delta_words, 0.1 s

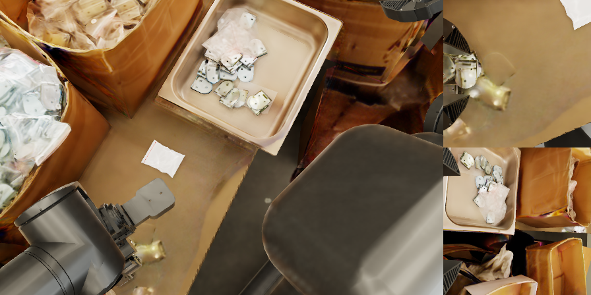R 270 675 505, -77 57 29, 35 0 94, 94. L -180 875 82, 0 100 0, 59 0 -81, 51. Camera 915, 0 95 30, 100 0 0

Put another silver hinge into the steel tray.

L left 1 down 6 away 1 tipaway 0 open 1
